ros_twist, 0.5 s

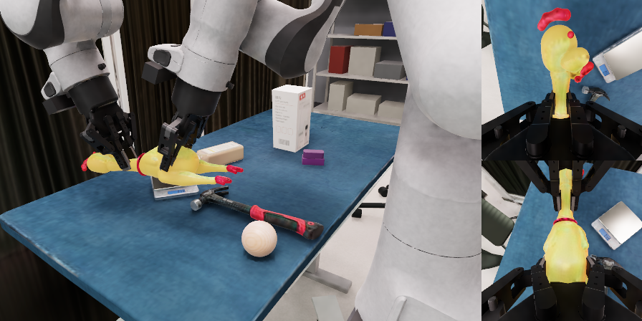R 416 273 153, 35 11 -93, 30 -95 0, 51. L 520 304 137, -39 -13 -91, 29 -96 1, 15. Camera -26 668 390, 55 -74 -38, -80 -60 0

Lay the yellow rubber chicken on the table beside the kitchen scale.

right_twist: {linear: {x: 0.000, y: 0.000, z: -0.001}, angular: {x: -0.01, y: 0.00, z: 0.00}}
right_gripper: {position: 0.085}
left_twist: {linear: {x: 0.001, y: 0.001, z: 0.001}, angular: {x: 0.00, y: 0.00, z: 0.00}}
left_gripper: {position: 0.000}
